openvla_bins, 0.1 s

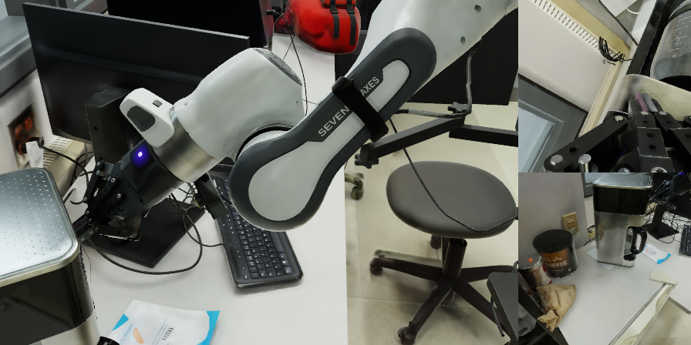R -236 78 715, -76 60 24, 44 75 -50, 0. Camera 711, 0 -85 -53

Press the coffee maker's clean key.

128 128 128 128 128 128 0
